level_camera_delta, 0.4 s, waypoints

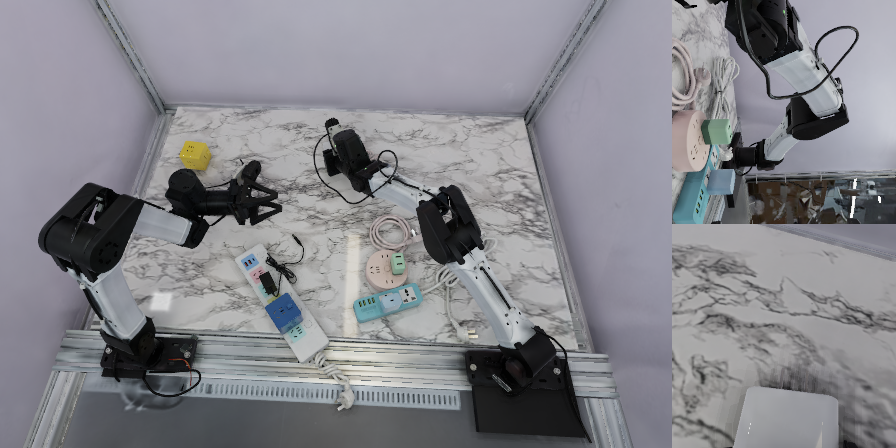R -16 852 693, -34 53 78, 92 0 40, 45. L -144 705 432, 100 -2 0, -2 -100 0, 54. Camera 872, -1 88 47, 100 1 0

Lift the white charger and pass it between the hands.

R496438477500498500455 L506499500498495501501
